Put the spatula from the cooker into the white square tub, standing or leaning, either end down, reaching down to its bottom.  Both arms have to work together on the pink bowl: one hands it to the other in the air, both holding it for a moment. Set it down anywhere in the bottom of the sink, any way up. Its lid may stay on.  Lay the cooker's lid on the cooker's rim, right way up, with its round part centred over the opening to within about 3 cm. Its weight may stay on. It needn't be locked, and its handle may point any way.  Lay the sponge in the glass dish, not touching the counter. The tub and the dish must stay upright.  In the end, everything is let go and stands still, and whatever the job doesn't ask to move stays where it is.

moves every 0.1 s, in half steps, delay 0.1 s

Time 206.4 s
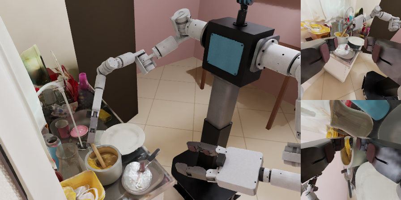C534 R427701450496546411473585545052e486653609 L538676407418528551549487586101e676681405 E500532

hold
hold
hold
hold
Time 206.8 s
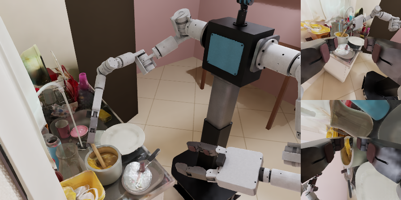C534 R427701450496546411473585545052e486653609 L538676407418528551549487586101e676681405 E500532

hold
hold
hold
hold
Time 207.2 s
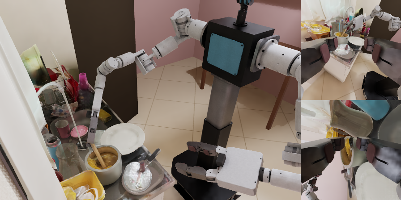C534 R427701450496546411473585545053e486653609 L538676407418528551549487586101e676681405 E500532

hold
hold
hold
hold
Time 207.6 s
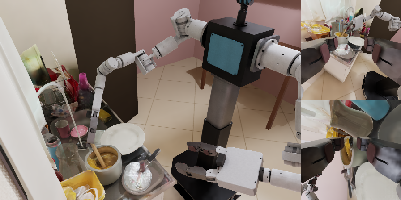C534 R427701450496546411473585545052e486653609 L538676407418528551549487586101e676681405 E500532

hold
hold
hold
hold
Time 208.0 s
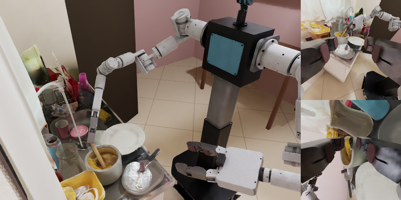C534 R427701450496546411473585545052e486653609 L538676407418528551549487586101e676681405 E500532

hold
hold
hold
hold
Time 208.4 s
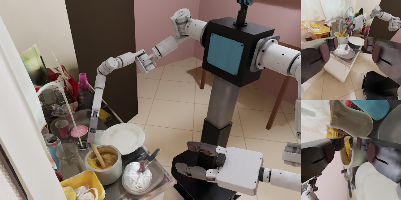C534 R427701450496546411473585545052e486653609 L538676407418528551549487586101e676681405 E500532

hold
hold
hold
hold
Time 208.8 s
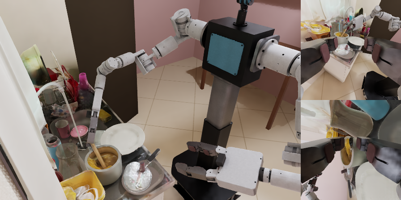C534 R427701450496546411473585545052e486653609 L538676407418528551549487586101e676681405 E500532

hold
hold
hold
R500502500500500500475
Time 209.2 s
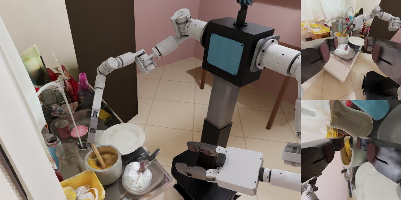C534 R427701450496546411473585545052e486654609 L538676407418528551549487586101e676681405 E500532

R502504501500500500477
R500504500500500500496
R500504500500500500494
hold
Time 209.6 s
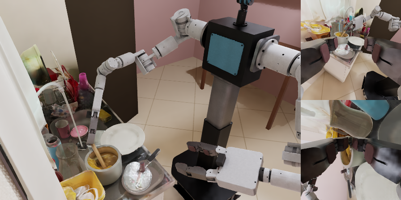C534 R427702451496546411474585545021e486654609 L538676407418528551549487586101e676681405 E500532

hold
hold
hold
hold
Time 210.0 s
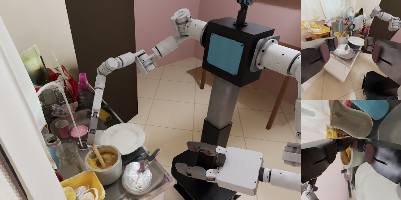C534 R427702451496546411474585545020e486654609 L538676407418528551549487586101e676681405 E500532

hold
hold
R500500500500500500496
hold
hold
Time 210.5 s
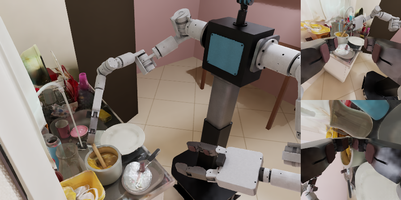C534 R427702451496545411474585545017e486654609 L538676407418528551549487586101e676681405 E500532

hold
hold
hold
R500502500500500500506
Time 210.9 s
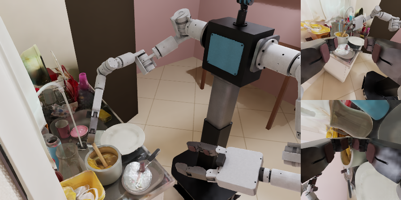C534 R427702450496545411474585545016e486654609 L538676407418528551549487586101e676681405 E500532

hold
hold
hold
hold
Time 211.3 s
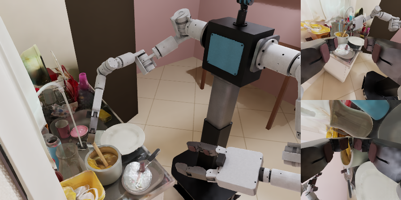C534 R427702450496545411474585545015e486654609 L538676407418528551549487586101e676681405 E500532

hold
hold
hold
hold
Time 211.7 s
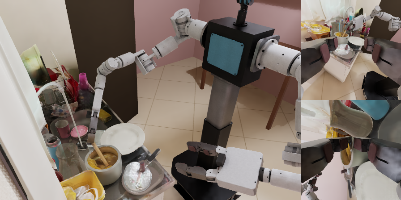C534 R427702450496545411474585545017e486654609 L538676407418528551549487586101e676681405 E500532

hold
hold
hold
hold
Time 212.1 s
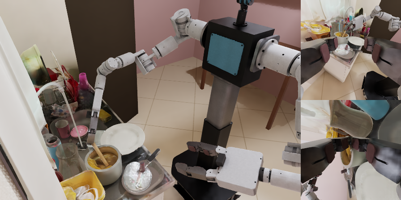C534 R427702450496545411474585545016e486654609 L538676407418528551549487586101e676681405 E500532

hold
hold
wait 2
R499480504
R499462509
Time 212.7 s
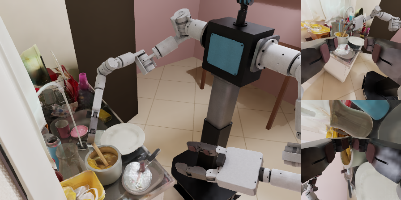C534 R428702451497546411474585545016e486653610 L538676407418528551549487586101e676681405 E500532

R497452512
R495448514
R495442514
R497438515500502500500e496496507
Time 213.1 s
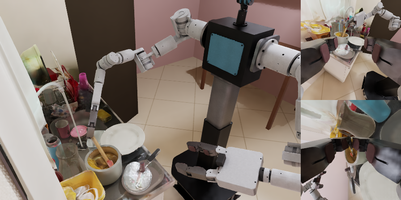C534 R428690453497545411474586545016e484651613 L538676407418528551549487586101e676681405 E500532

R500430514503504499500e497498505
R502420511
R504418512502504501500
R500416514503506502500
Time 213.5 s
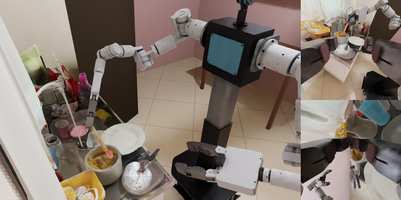C534 R428677456495547412476585547016e482649615 L538676407419528551549487586101e675681405 E500532

R502420518503506502500e492484497
R500420522503506502500e494488491
R496430538504508501500
R489442555506510502500
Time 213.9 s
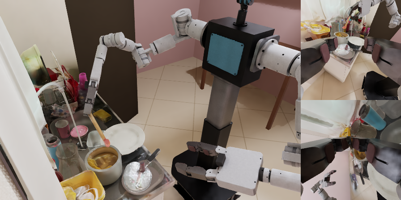C534 R428661461490550414477583551016e480645617 L538676407419528551549487586101e676681405 E500532

R480468573509512501500
R476490582509514501500e504518527
R472504587507514500500e511532527
R477508584506512499500
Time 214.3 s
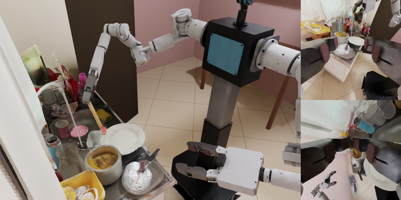C534 R423655478481555419482579558016e478644624 L538676407418528551549487586101e676681405 E500532

R476518583506510502500
R471524582506510502500
R472540578506510499500e516532533
R471550572504508501500e521540529
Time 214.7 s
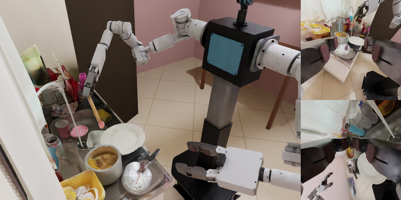C534 R419659493476558422486577562016e480648631 L538676407418528551549487586101e676681405 E500532

R474562560
R473568554
R473572551
R473574547
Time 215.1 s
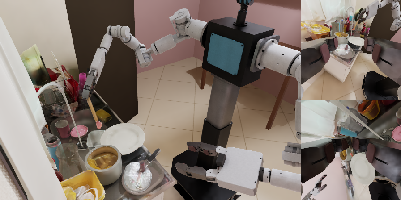C534 R413671505474559424486576564016e485655639 L538676407418528551549487586101e676681405 E500532

R480558537
R487542527e514520507
R494522513e508512498
R499506502
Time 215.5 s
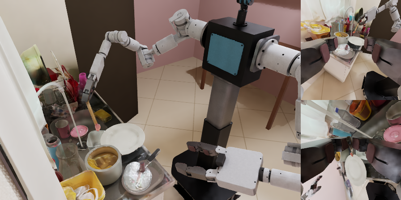C534 R409682513473559424487576564016e489659644 L538676407419528551549487586101e676681405 E500532

hold
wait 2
R497514505508504506500
R493528507515506513500
R496538507519508518500
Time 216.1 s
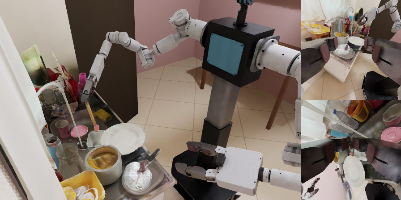C534 R407684514470562427486573567016e490660644 L537676407419528551549487586101e675681405 E500532

R496548509520508521500
R505560496518504517500
R512570486514504512500
R517572478512502508500
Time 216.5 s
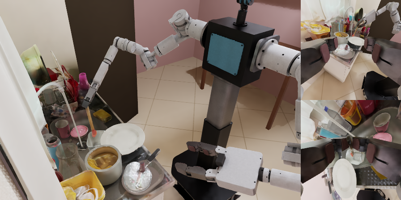C534 R407696514457566439481560578016e493664642 L537676407419528551549487586101e675681405 E500532

R522572474509500504500
R519566475508498503500
R517566478508498503500
R515562481e526530479
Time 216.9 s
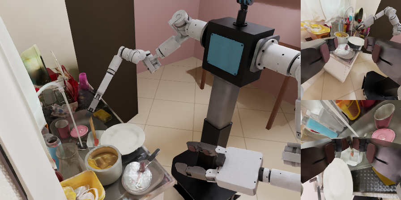C534 R410708510455568442479555581016e496668639 L537676407419528551549487586101e676681405 E500532

R516558484502500501500e528530483
R509546489
R505536496
R502520501500500500531
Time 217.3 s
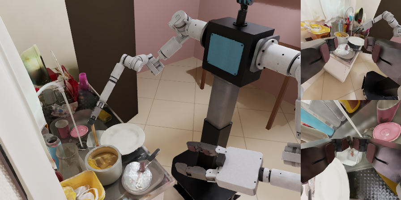C534 R412718507455569443478553582016e500673636 L538676407419528551549487586101e676681405 E500532

R502508501500500500531
R500502500500500500510
hold
hold
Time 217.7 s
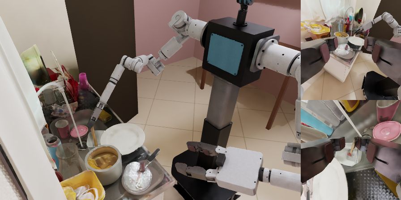C534 R412720507455569443478553582045e501674637 L538676407419528551549487586101e676681405 E500532

hold
hold
hold
hold
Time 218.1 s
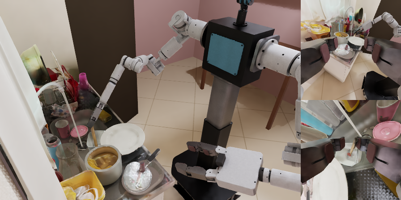C534 R412720507455569443478553582046e501674637 L538676407419528551549487586101e676681405 E500532

hold
hold
hold
hold
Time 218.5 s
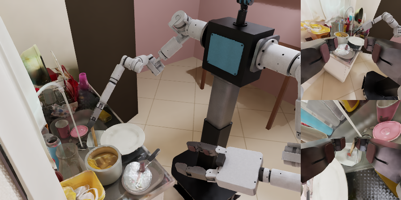C534 R412720507455569443478553582046e501674637 L538676407419528551549487586101e676681405 E500532

hold
hold
hold
hold
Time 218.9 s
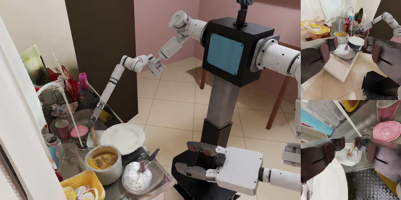C534 R412720507455569443478553582046e501674637 L538676407419528551549487586101e676681405 E500532

hold
hold
hold
hold
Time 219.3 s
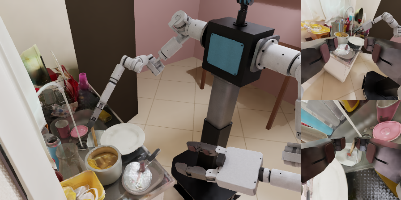C534 R412720507455569443478553582045e501674637 L538676407419528551549487586101e676681405 E500532

hold
hold
hold
hold
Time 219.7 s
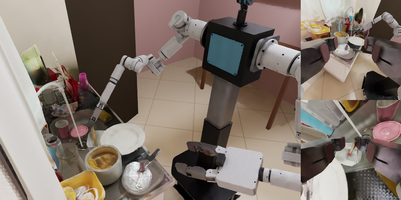C534 R412720507455569443478553582047e501674637 L538676407419528551549487586101e676681405 E500532

hold
hold
hold
hold
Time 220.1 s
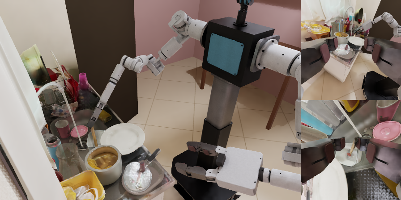C534 R412720507455569443478553582046e501674637 L538676407419528551549487586101e676681405 E500532

hold
hold
hold
hold
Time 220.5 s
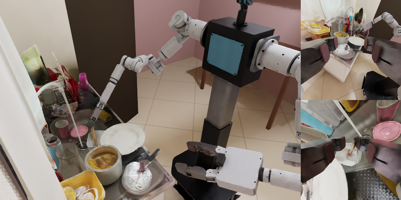C534 R412720507455569443478553582046e501674637 L538676407419528551549487586101e676681405 E500532

hold
hold
hold
hold
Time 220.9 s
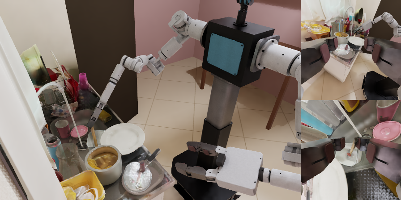C534 R412720507455569443478553582046e501674637 L538676407419528551549487586101e676681405 E500532

hold
hold
hold
hold
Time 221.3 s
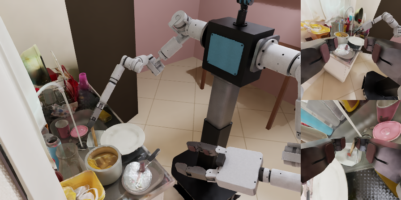C534 R412720507455569443478553582045e501674637 L538676407419528551549487586101e676681405 E500532

hold
hold
hold
hold
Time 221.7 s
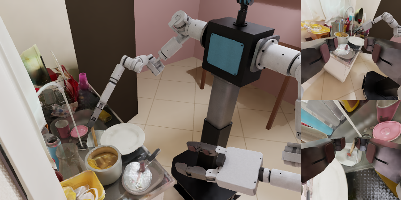C534 R412720507455569443478553582046e501674637 L538676407419528551549487586101e676681405 E500532

hold
hold
hold
hold
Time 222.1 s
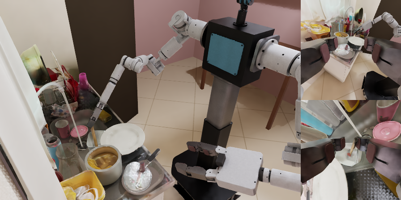C534 R412720507455569443478553582046e501674637 L538676407419528551549487586101e676681405 E500532

hold
hold
hold
hold
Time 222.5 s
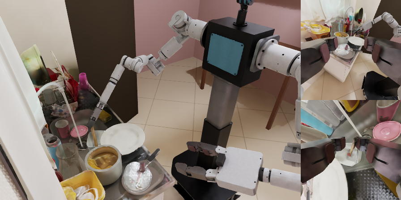C534 R412720507455569443478553582046e501674637 L538676407419528551549487586101e676681405 E500532

hold
hold
hold
R498490513
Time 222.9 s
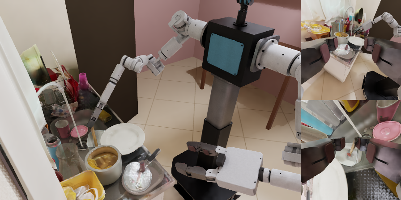C534 R412720507455569443478553582046e501674637 L538676407419528551549487586101e676681405 E500532

R495478525
R495468533
R497464537
R508450539
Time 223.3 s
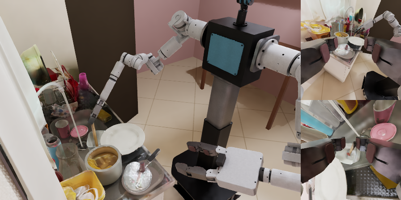C534 R412716512455569443478553582045e500672640 L538676407418528551549487586101e676681405 E500532

R515438539498502499500
R541440504480506484500
R566448467461508472500
R581466444453510466500e567558501
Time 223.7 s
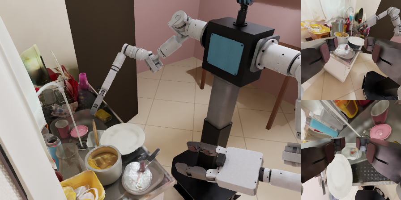C534 R418703515458566438485563576047e502672645 L538676407418528551549487586101e676681405 E500532

R587478431448512463500e589572490
R600486427450512464500
R603492432455510467500
R609502438462508474500
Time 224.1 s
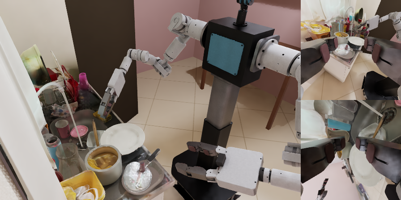C534 R436697501467549419509587549046e520685645 L538676407418528551549487586101e676681405 E500532

R613510446469508482500
R622518452478506490500
R623524457486504495500
R625526461491504499500
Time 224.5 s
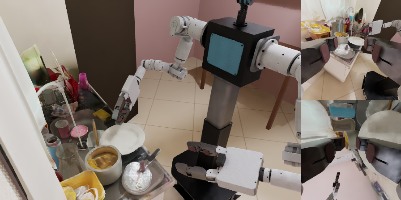C534 R459699490467535412520593529046e548694642 L538676407418528551549487586101e676681405 E500532

R626528464492504502500e663502477
R627528465493502503500
R624530466493504503500
R623530467493504503500
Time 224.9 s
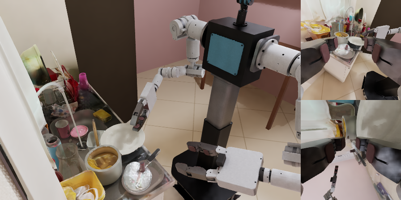C534 R484703483463528411518596523045e579694638 L538676407418528551549487586101e676681405 E500532

R626536467496504502505e630450501
R613542465501504503500e609450489
R605552462503502502500
R578560463509502501500
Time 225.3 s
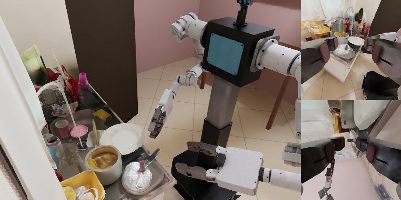C534 R507710475460525412515597521049e605685635 L538676407418528551549487586101e676681405 E500532

R559568463514502500500
R538552472512502501500
R526536479509500501500
R515518488
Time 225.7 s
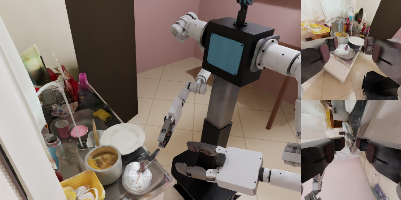C534 R519722469458533415515594529048e616678627 L538676407419528551549487586101e676681405 E500532

R505506496
hold
hold
hold
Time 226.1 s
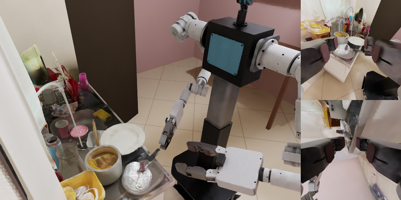C534 R520724468458534416514594530049e616678627 L538676407419528551549487586101e676681405 E500532

hold
hold
hold
hold
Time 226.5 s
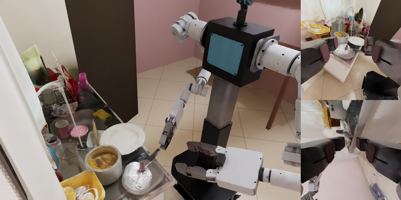C534 R520724468458534416515594530048e616678627 L538676407419528551549487586101e676681405 E500532

hold
hold
hold
hold
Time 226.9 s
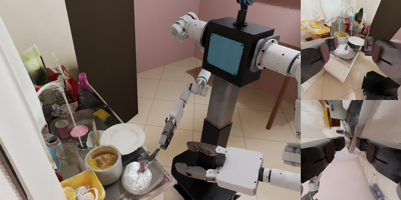C534 R520724468458534415515594530049e616678627 L538676407419528551549487586101e676681405 E500532

hold
hold
hold
hold
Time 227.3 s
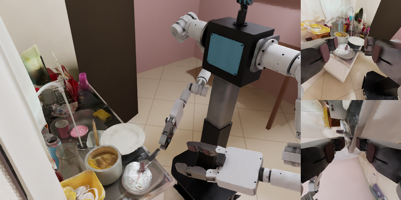C534 R520724468458534415515594530048e616678627 L538676407419528551549487586101e676681405 E500532

hold
hold
hold
hold
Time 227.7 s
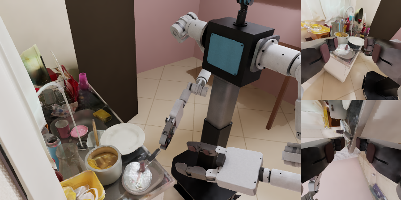C534 R520724468458534415515594530049e616678627 L538676407419528551549487586101e676681405 E500532

hold
hold
hold
hold
